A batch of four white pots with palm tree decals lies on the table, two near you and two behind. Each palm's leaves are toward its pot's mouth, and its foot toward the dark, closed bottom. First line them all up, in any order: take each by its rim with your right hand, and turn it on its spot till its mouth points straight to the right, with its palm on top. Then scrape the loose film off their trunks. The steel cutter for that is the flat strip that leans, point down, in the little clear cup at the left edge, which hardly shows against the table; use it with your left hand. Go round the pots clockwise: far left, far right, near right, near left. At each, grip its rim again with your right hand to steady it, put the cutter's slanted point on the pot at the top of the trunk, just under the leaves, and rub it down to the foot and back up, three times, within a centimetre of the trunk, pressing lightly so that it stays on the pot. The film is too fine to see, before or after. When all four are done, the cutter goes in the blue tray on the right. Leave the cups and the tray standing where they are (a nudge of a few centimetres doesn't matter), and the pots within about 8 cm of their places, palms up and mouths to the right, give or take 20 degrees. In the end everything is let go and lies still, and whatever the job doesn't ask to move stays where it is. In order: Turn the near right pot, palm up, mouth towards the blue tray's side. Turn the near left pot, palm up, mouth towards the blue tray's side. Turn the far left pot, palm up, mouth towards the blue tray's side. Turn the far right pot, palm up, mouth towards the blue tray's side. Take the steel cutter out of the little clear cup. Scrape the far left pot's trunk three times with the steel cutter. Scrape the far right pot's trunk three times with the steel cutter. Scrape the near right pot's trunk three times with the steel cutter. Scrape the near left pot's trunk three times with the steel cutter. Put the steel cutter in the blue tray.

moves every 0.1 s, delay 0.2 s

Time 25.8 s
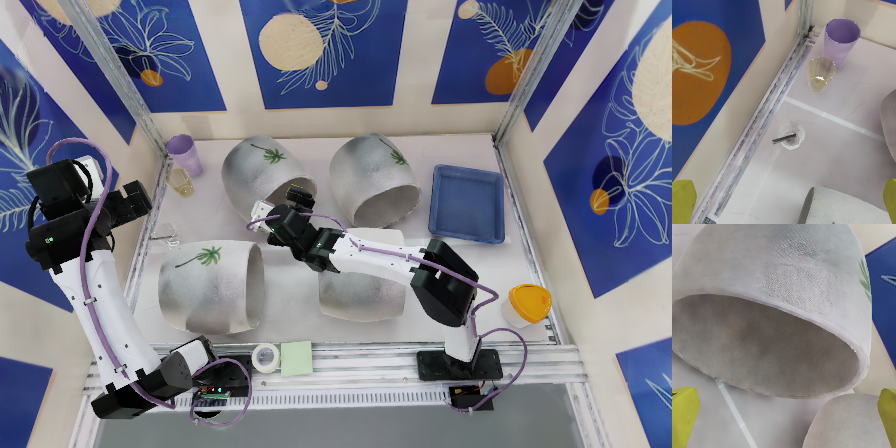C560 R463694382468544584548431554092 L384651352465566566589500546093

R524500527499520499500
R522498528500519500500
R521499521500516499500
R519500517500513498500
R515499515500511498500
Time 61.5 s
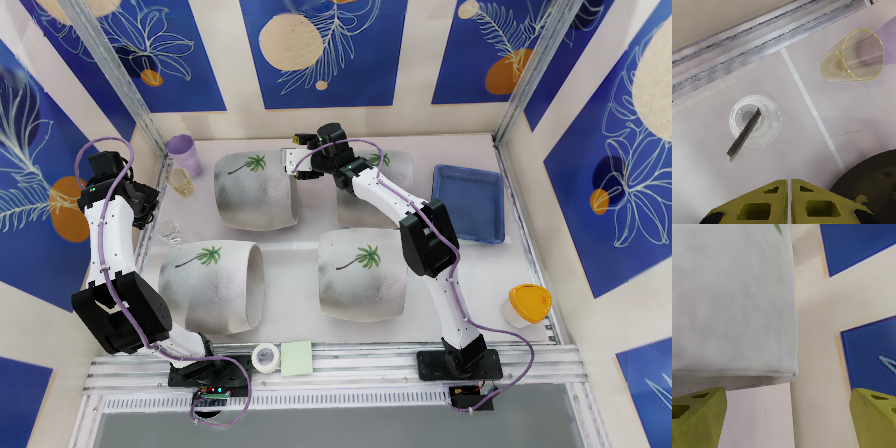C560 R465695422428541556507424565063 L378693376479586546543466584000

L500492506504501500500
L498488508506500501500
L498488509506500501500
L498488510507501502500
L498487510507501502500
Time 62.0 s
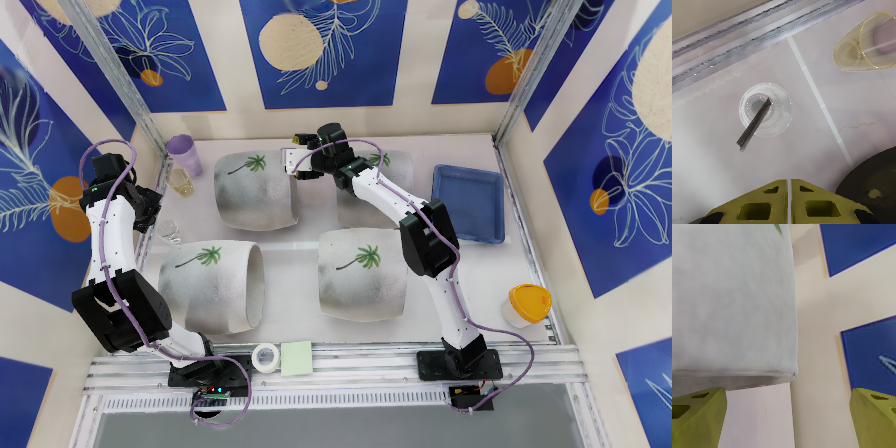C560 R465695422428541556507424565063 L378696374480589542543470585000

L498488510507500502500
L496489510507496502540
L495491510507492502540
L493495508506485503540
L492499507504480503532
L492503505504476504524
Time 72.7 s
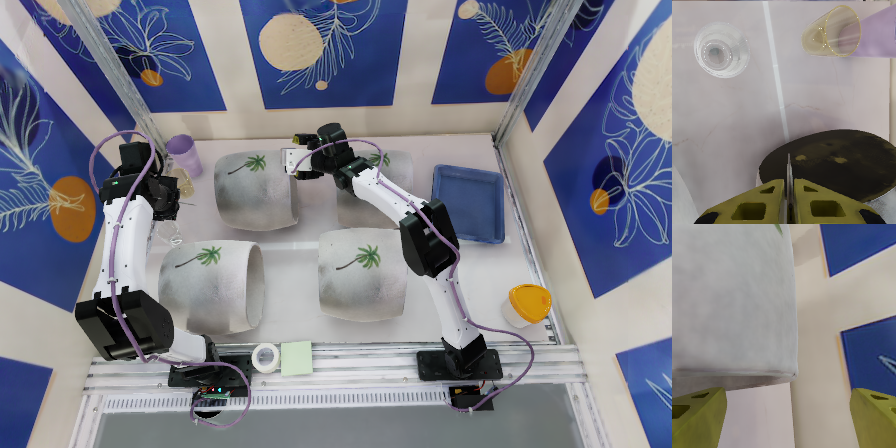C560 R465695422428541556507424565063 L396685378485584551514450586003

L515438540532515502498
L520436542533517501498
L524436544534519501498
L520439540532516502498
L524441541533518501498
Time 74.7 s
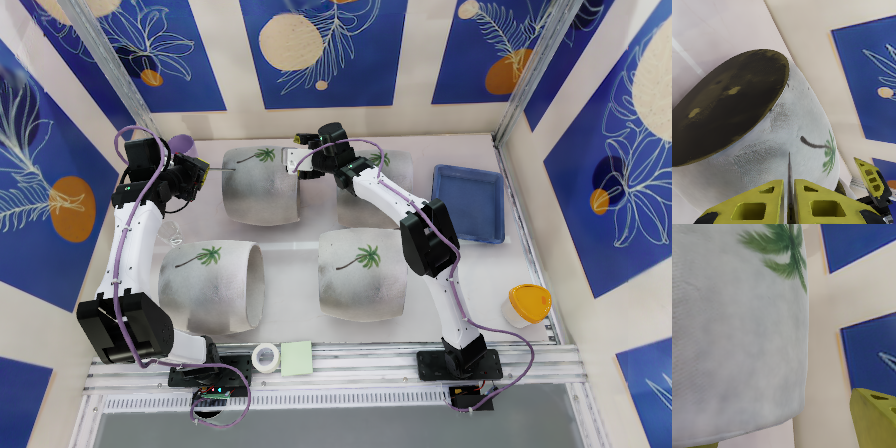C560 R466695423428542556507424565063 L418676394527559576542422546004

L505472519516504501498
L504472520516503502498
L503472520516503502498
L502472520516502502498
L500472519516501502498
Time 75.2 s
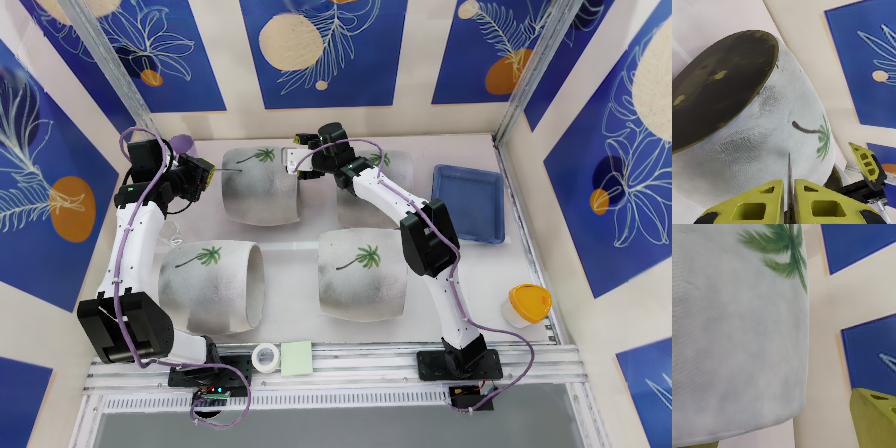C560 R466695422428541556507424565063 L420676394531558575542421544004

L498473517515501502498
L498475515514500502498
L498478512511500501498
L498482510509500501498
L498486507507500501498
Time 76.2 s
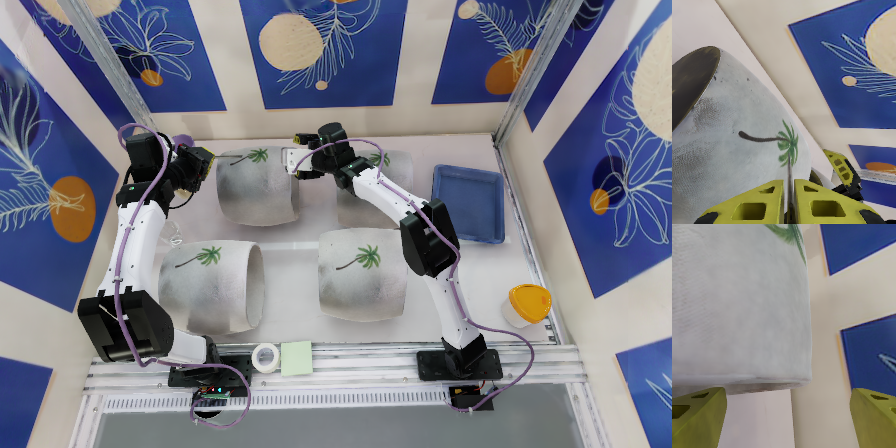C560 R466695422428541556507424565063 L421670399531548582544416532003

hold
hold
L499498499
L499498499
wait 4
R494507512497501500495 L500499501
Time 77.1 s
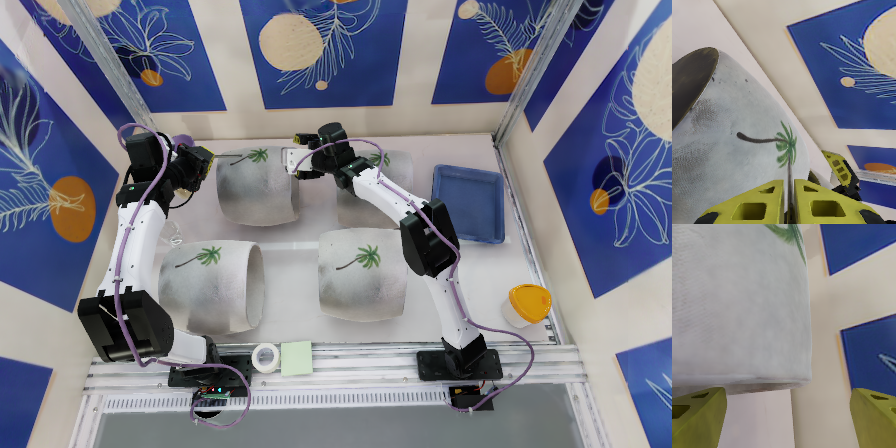C560 R466695422428541556507424565063 L421670399531548582544416533003

R487514523493502499495 L500500503
R483523531490503499494 L500501504
R488536524486502496494 L501503507
R494542516484502495494 L501505509
R501536506486501494494 L502507511
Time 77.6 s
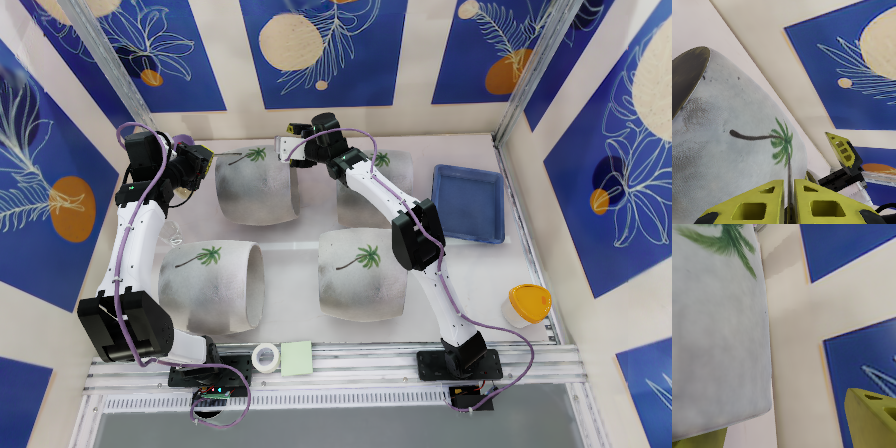C560 R459693432427538557511424565055 L421668399531547582543416532003

R505528499489501495494 L502509512
R500500500500500500500 L500500500500500500498
R500500500 L500500500
R499502501
R500502500
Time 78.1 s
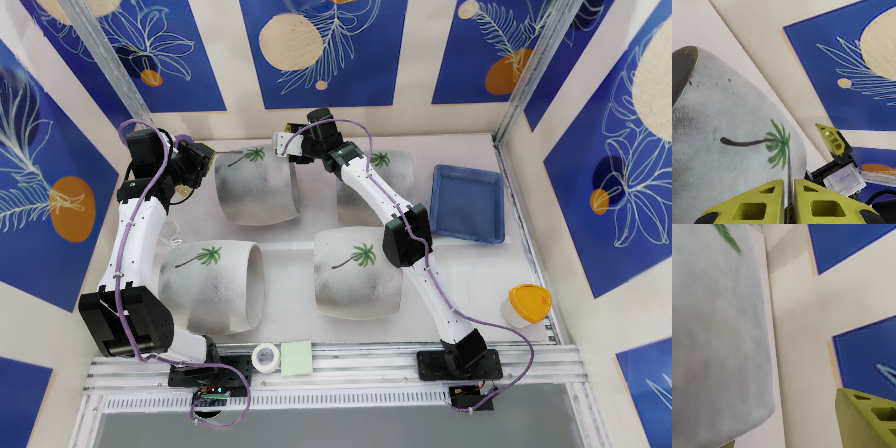C560 R459694434428541556511427567048 L421669401532548582543416532003

R501498499
R502496499
R502495499
R502495499
R501495497502499499500 L499500502
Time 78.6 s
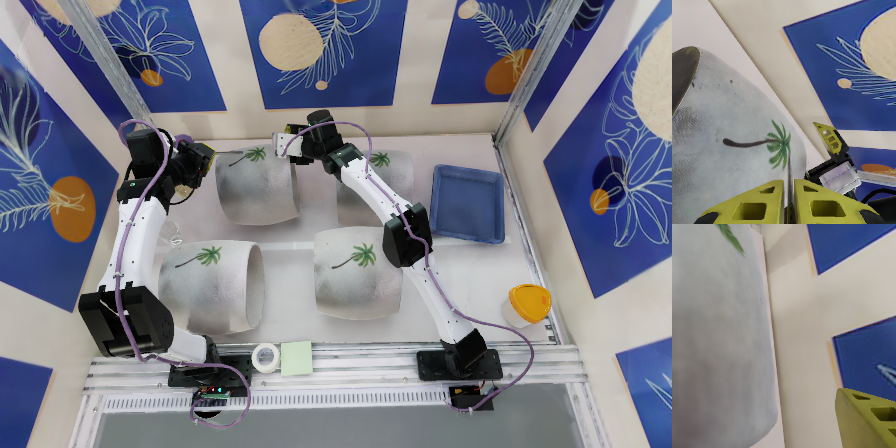C560 R459695434428540556512427567048 L421669401532548582543416532003

R501495496504497498500 L498501505
R500496494507496498500 L498501507
R500493493509495497500 L497502510
R499484491511495498500 L497502512499499501498
R498471492514494500500 L496503515
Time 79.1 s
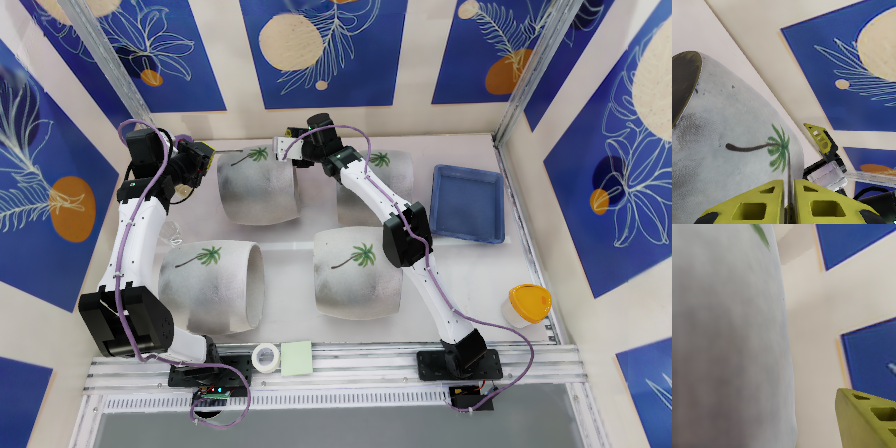C560 R459702434428543555508426567048 L421668402532546583543415531003

R497470491515494500500 L496506516
R497472491515493500500 L496509515
R498474492513494499500 L496510513498499501498
R500475494510495500500 L497509510
R500477494508497500500 L497508509
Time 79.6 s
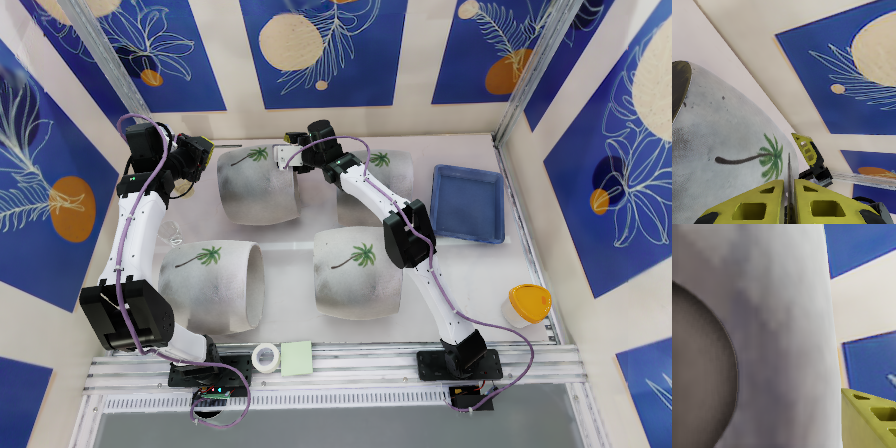C560 R458701432426538556504420560047 L421667405532546583543415531003

R501478494506497500500 L497507508
R502479494505498500500 L497508508
R502479494504498500500 L497508508
R502481495504498500500 L497508508
R500485497503499500500 L497507506
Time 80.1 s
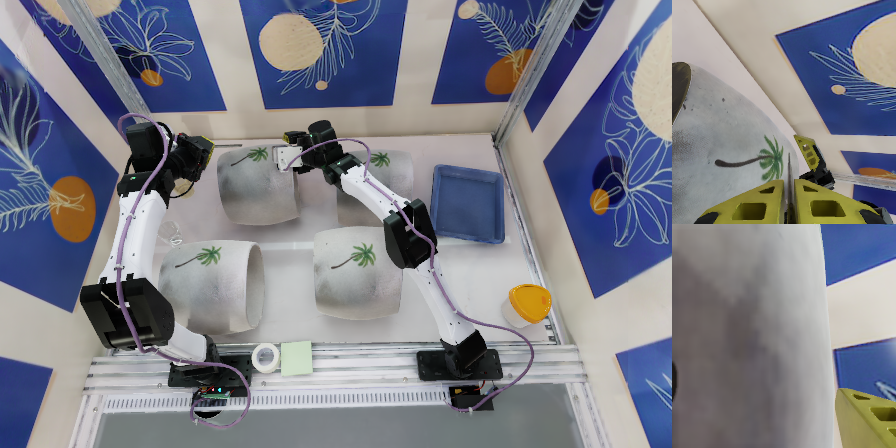C560 R458699432425536556503418556047 L420667405531546583543415531003

R500495499 L498504503
L499500501
hold
hold
hold
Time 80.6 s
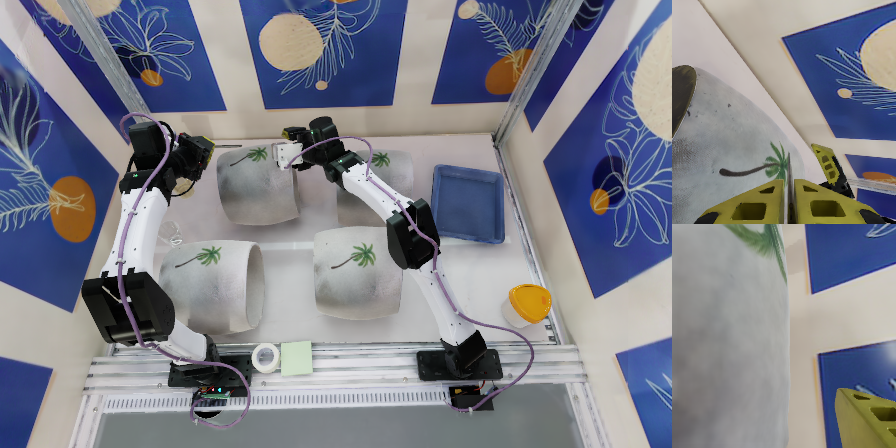C560 R458695431424534556502416554048 L420669407530547583543416532003

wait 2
R500505500499501501495 L501501500
R501508501498501501495 L502502500
R501508502498501502494 L503503500
R501506503498501502494 L503504500
R501505503499501502494 L504505499
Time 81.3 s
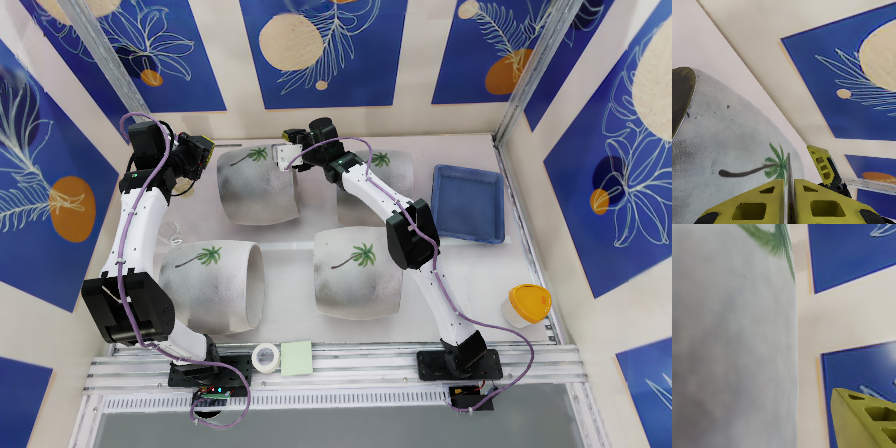C560 R458696431424535556502416554042 L420669407530547583544416532003

R501504503499501502494 L506506499
R501504503499501502494 L506508498
R501504503499501502494 L506510497
R501503503499501503494 L506511497
R501503503499501502494 L506513496
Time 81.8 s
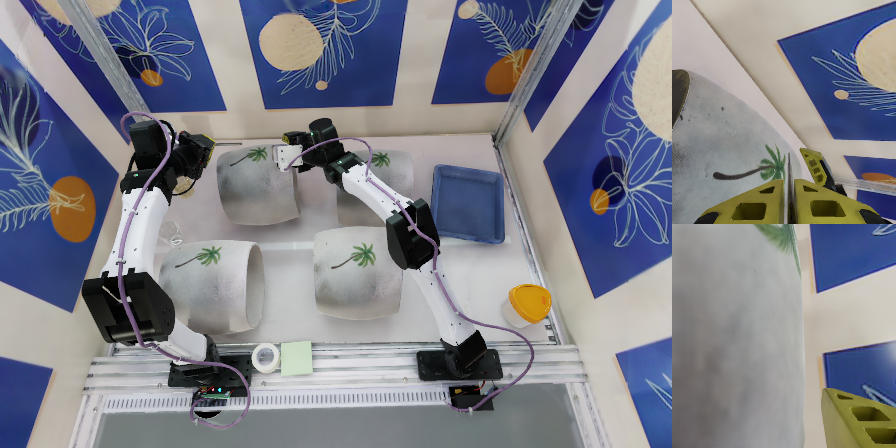C560 R458696431425535556502416555031 L420668408530546584544416530003

R501502503499501502494 L510518494
R501501502500501501494 L512521492499500499498
R501501502500501501494 L512519492
R501502502500501500494 L510513491501499498498
R502502502500500500494 L506503492504499498498
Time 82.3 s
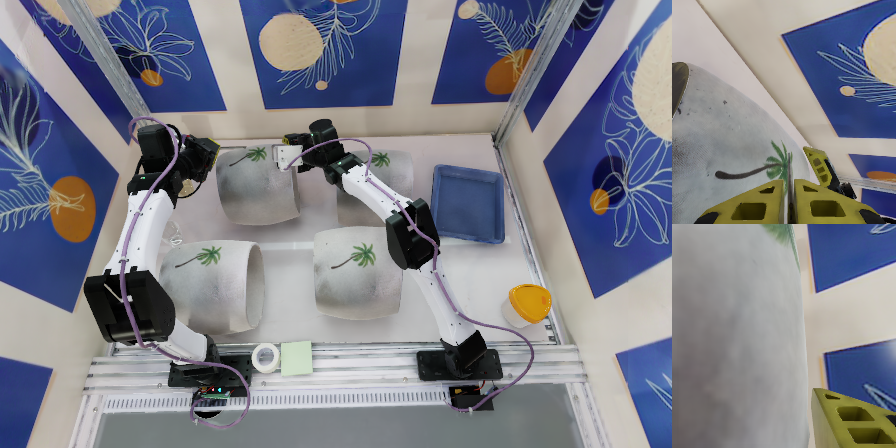C560 R457697431424533556504417555021 L423675407531548582545417532003

R501502501500500500494 L505501491505499498498
R501502501500500500494 L505500491504499498498
R500502500500500499495 L505502491503499498498
R500503500499500499495 L505504490502499497498
R500503500499500499495 L505505490501500497498
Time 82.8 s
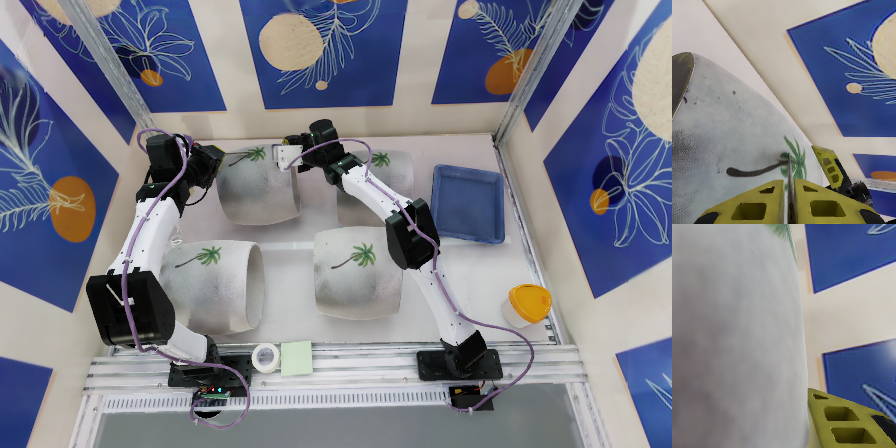C560 R457696431424533556505417555013 L424677407530545584545416529003

R500503500499500499495 L504505489
R500503499499500500507 L504505490
R500502499 L504504489
R500502499 L504504489
R500502499 L504504489
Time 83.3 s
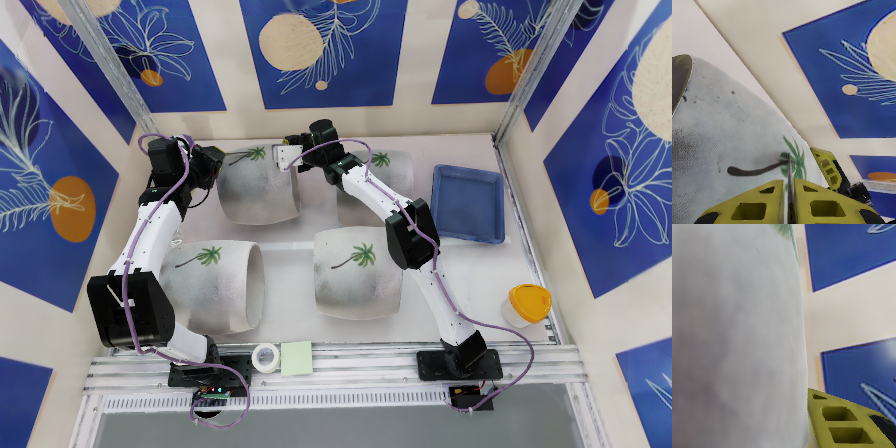C560 R458696432425533557504416554012 L424678407530543585545415527003

R499502499 L504504489
R499502498 L504504490
R499502499 L504505493
R500502499 L503505496
R500502499 L502505498
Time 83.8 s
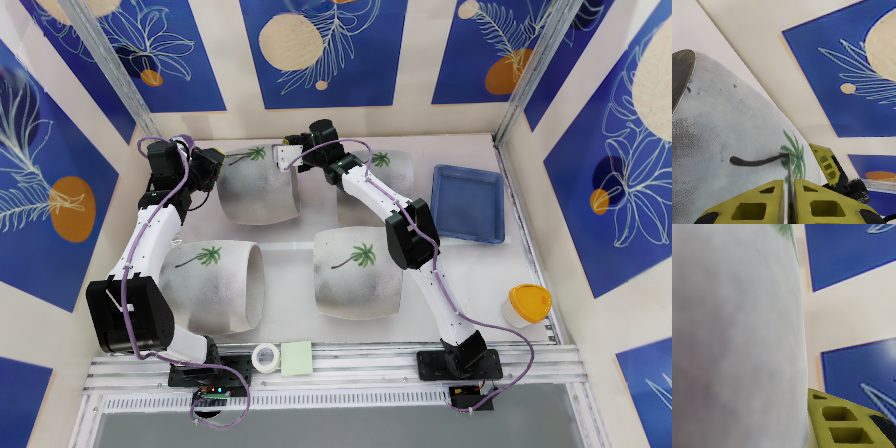C560 R458696432425533557504416554012 L424677405530542586544414527003

R500502499 L502505498
R499502499 L501505498
R500502499 L501505498
R500502499 L501505498
L501505498
L500504498
L500504499
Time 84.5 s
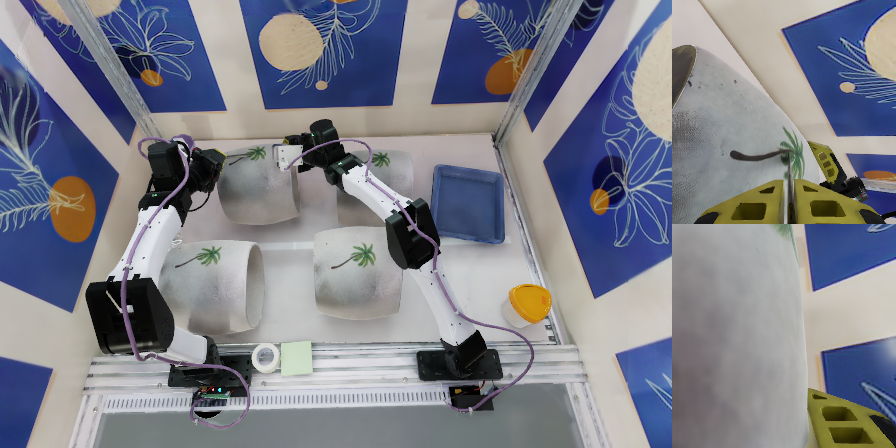C560 R458697432425533557505416555012 L425677405530542586543414527003

L500504499
L500504499
L500504499
L500504499
L500504499
L500504499
L500504499
L500504499
L500504499
L489505498499496501498
L479506497499493503498
L474506491499491502498
L472506486499491502498
L469508482499490502498
L469509482498490502498
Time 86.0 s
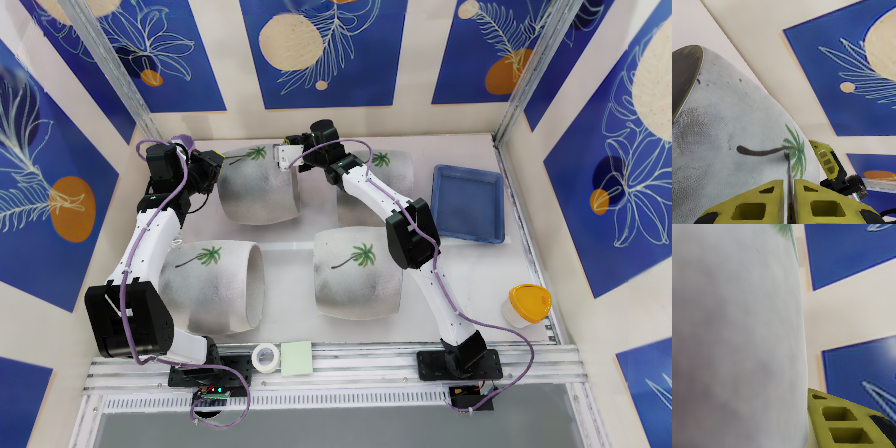C560 R458697432424533557505416555012 L422677402529542586542414528004

L469511483498490502498
L468513484498489502498
L467513486498489502498
L467514488498488502498
L485505500500495501498
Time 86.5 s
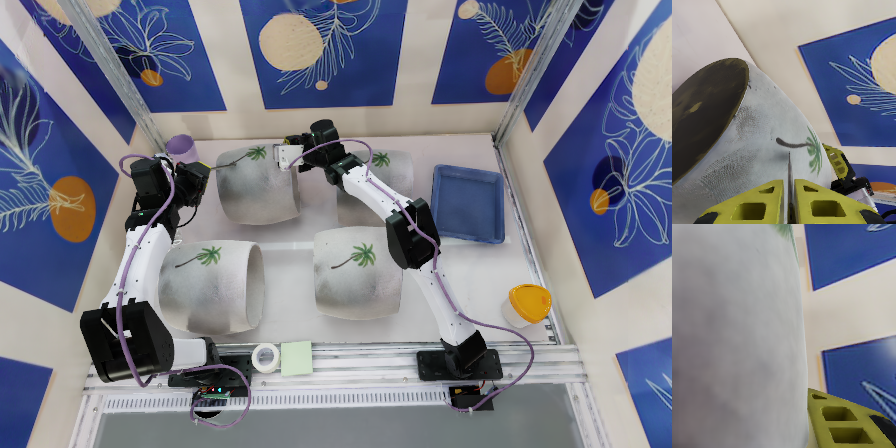C560 R458697432424533557505416555012 L415678394522542588540414531004

L504496510502502500498
L514491515504505499498
L516490518504506500498
L519489520504506500498
R497499498 L520490522504507500498
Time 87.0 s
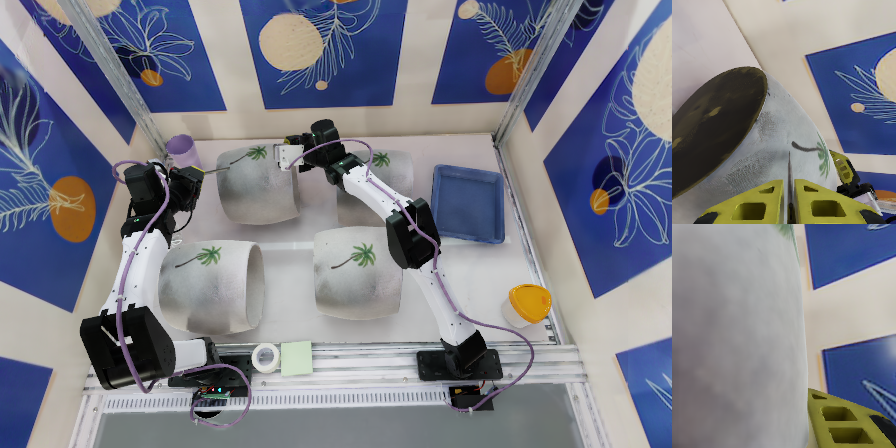C560 R459697432425533557505417555011 L413679394521542588539414532004

R497499498 L519490523503506500498
R497499498 L518492524503506500498
R497498498 L517493524503505500498
R497499498 L517495525502505501498
R497498498 L517497525502505501498
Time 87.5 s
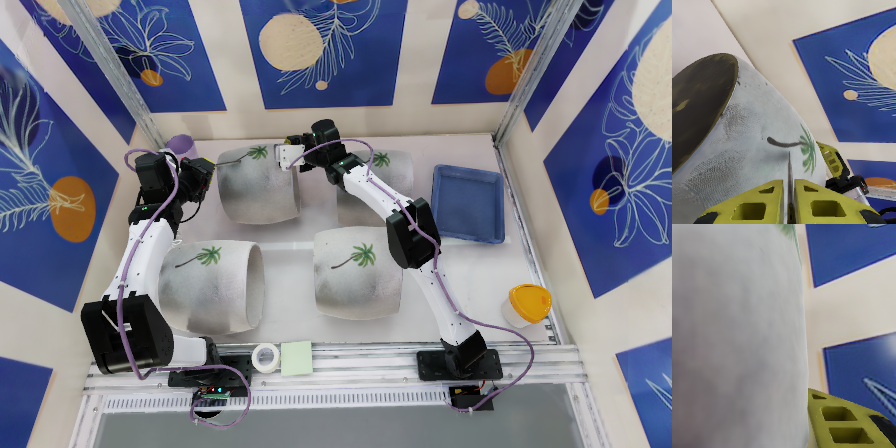C560 R459697432425533557505417555011 L420677400527542587541413529004

R497499498 L517498525502504501498
R498498499 L516499524502504501498
R498499499 L497502512501498502498
R498498499 L479505500500492503498
R498498499 L473505496500490503498
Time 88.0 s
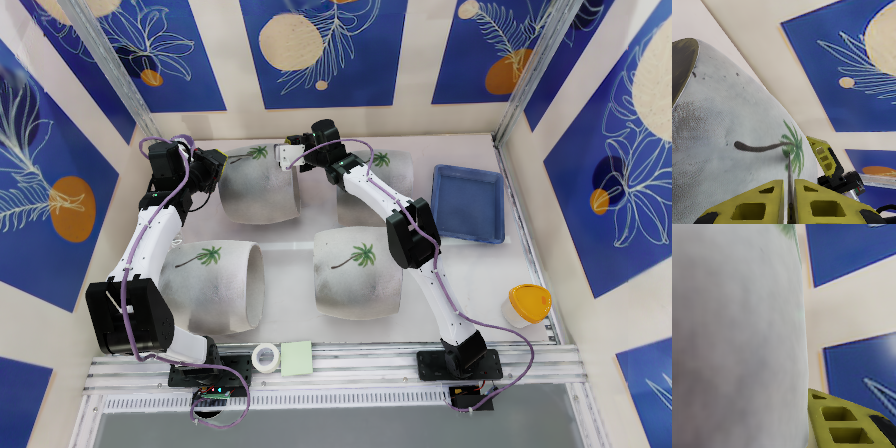C560 R459697432425533557505417555011 L426677405533542585543414527004

R498498499 L471506490500490503498
R498499499 L468506487499489503498
L467508484499489502498
L467509483498489502498
L467511484498489502498
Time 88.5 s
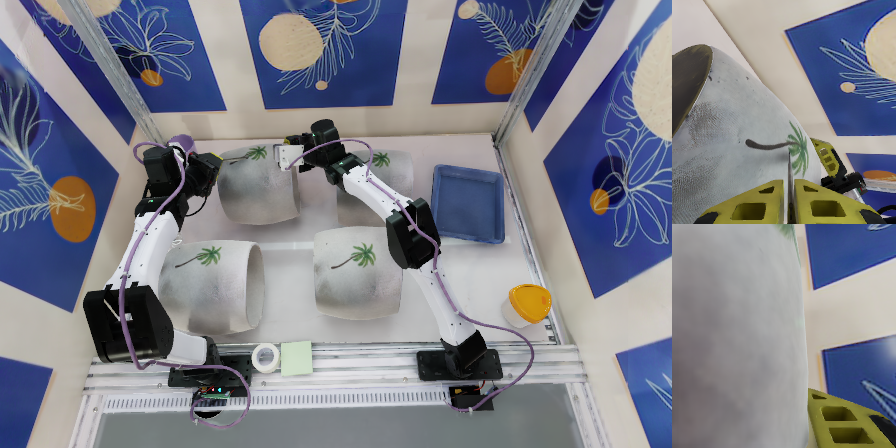C560 R458697432425533557505416555011 L421677400528542586542414528004

L467512485498489502498
L466513486498488502498
L466513488498488503498
L485505499500495501498
L504496510502502500498
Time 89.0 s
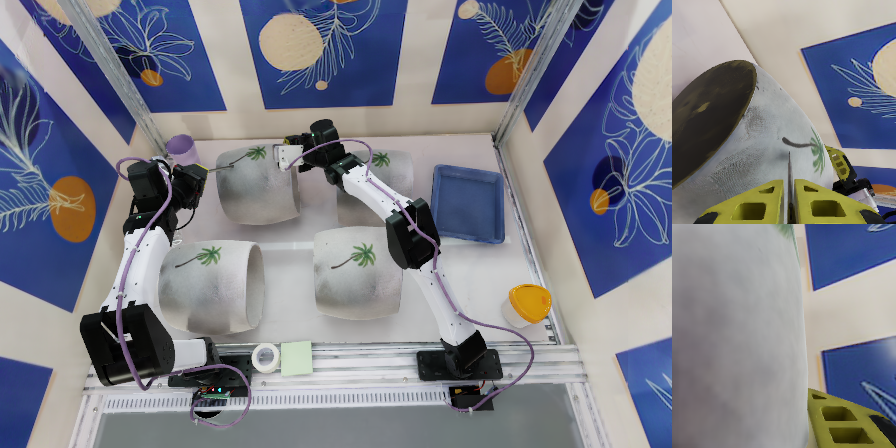C560 R458697432425533557504416554011 L413679393521542588539414532004

L514491514504505499498
L516490518504506500498
L519489520504506500498
L520490522504506500498
L519490523504506500498
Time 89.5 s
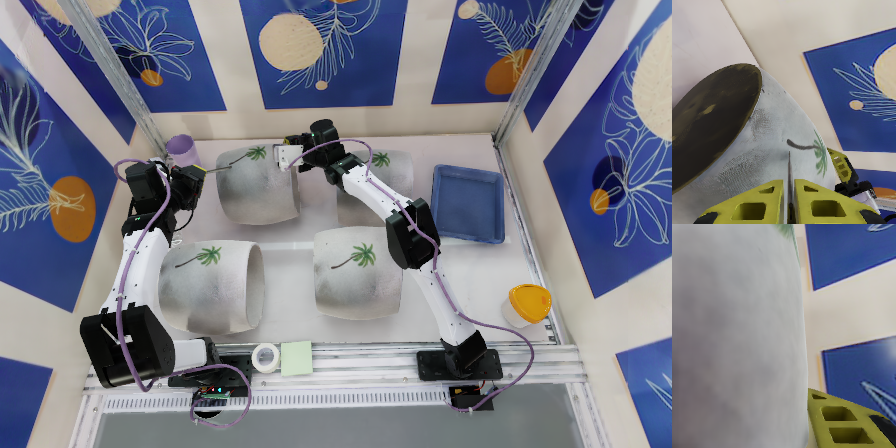C560 R458697432425533557504416555011 L416678396523542588540413531004

L517492524503505501498
L516493525503505501498
L516495526502505501498
L515497525502504501498
L516498525502504501498
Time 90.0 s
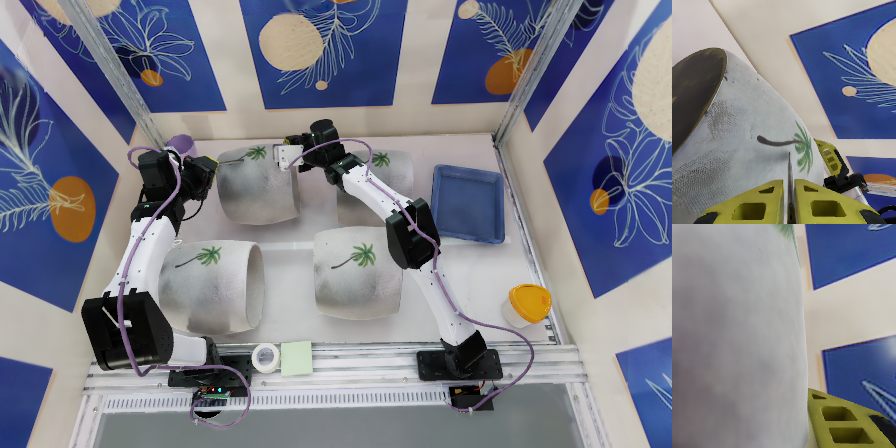C560 R458697432425533557505416555011 L422677401529542586542413528004

L516500524502504501498
L498502512501498502498
L479505500500492503498
L473505496500490503498
L471506490500490503498
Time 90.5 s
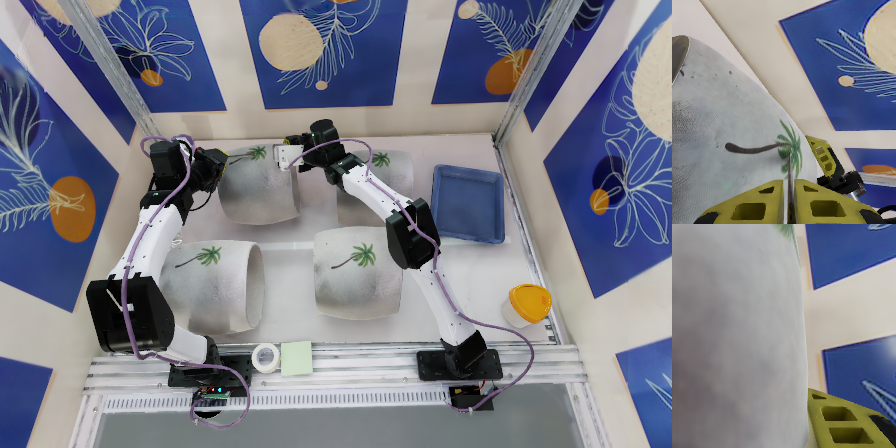C560 R458697432425533557505416555011 L426677405532542585543414526004

L468506487499489503498
L467508484499489502498
L467509483498489502498
L467511484498489502498
L467512485498488502498
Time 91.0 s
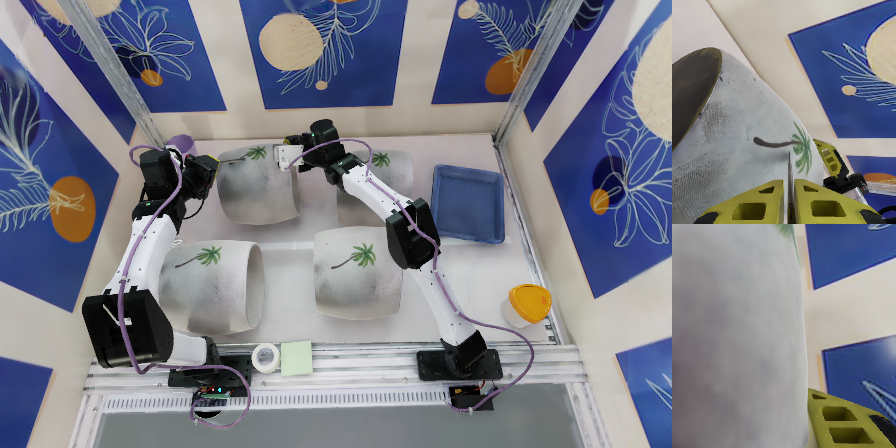C560 R458697432425533557505416555011 L420677399527542587541413529004

L466513486498488502498
L466513488498488503498
L485505499500495501498
L504496510502502500498
L514491515504505500498
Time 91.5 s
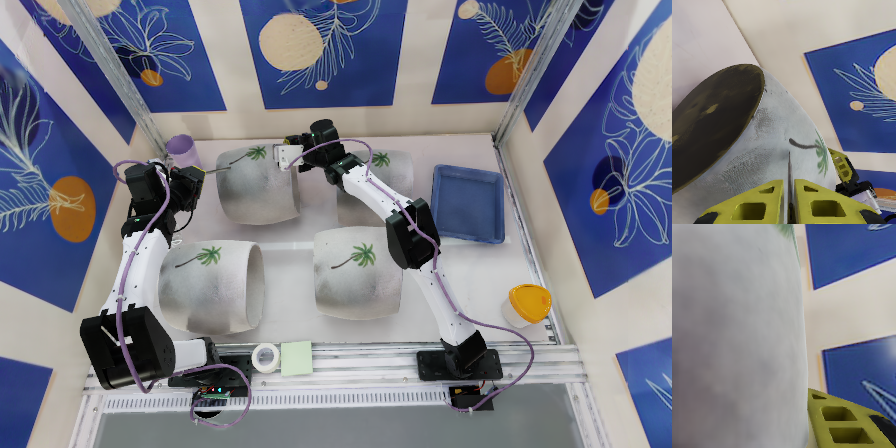C560 R458697432425533557505416555011 L412679393520542588539414532004

L516490518504506500498
L519489520504506500498
L519490522504506500498
L519491523504506500498
L517492524503505501498
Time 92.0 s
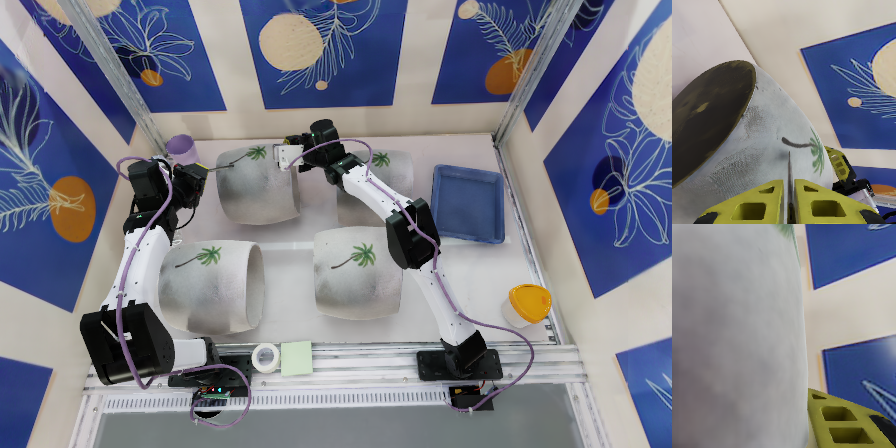C560 R458697432425533557505417555011 L416678396524542588540413530004

L517493525503505501498
L517495526502505501498
L515497525502504501498
L515498525502504501498
L515499524502503501498
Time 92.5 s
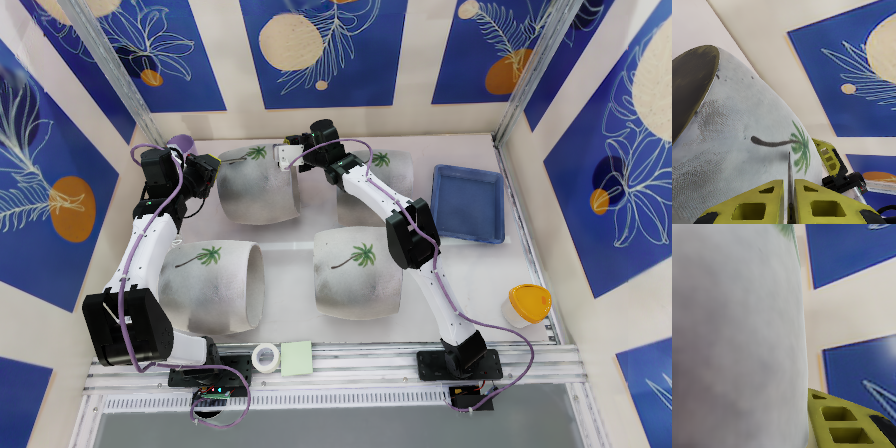C560 R458697432425533557505417555011 L423677402530542586542414528004

L508475520509501501498
L500450515517499502498
L490436513521497502498
L485423513525495502498
L486426513524496502498
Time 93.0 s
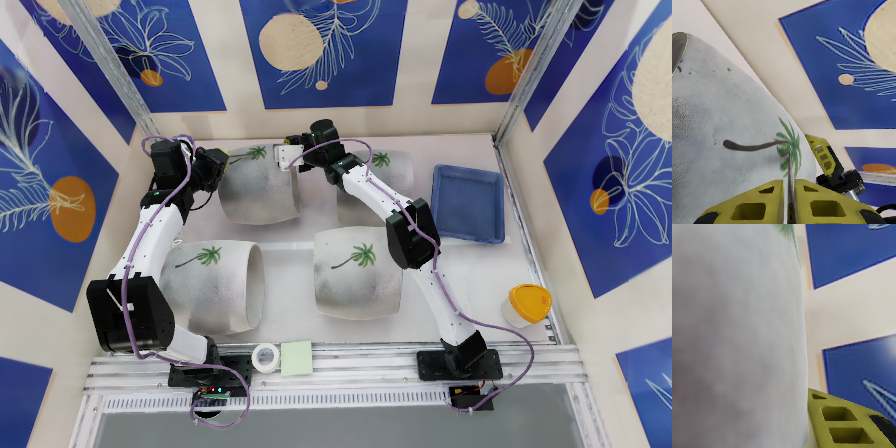C560 R458697432425533557505417555011 L427677405533542584543414526004

L489443510519496502498
L492458508515497502498
L494468507513498502498
L494472506512498502498
L495475506511498502498
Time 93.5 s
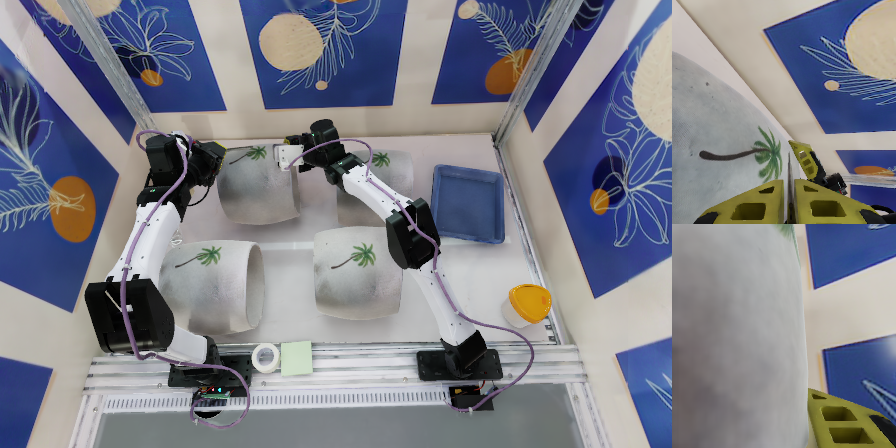C560 R458697432425533557505417555011 L426672406533539586543413523004

L495478506510498501498
L496480506510498501498
L496481506509498501498
L496481507509498501498
L496480507510498501498
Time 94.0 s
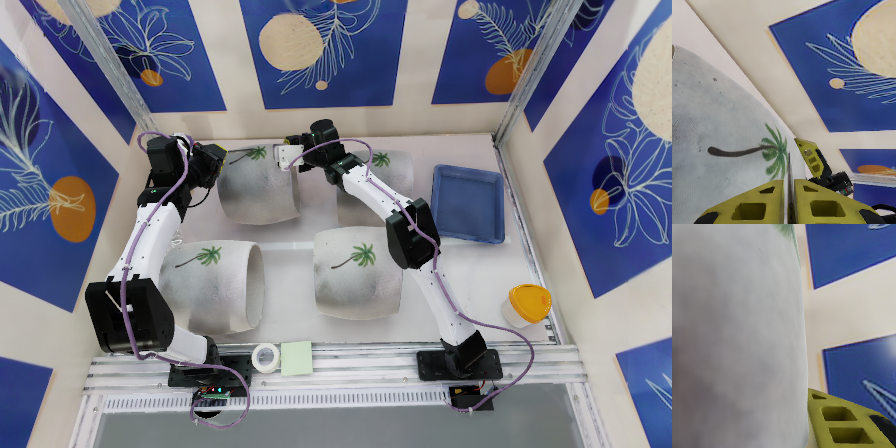C560 R458697432425533557505417555011 L426675406533541585543413525004

L495479508510498502498
L495477508511498502498
L495474510512498502498
L495473510512498501498
L495473510512498501498
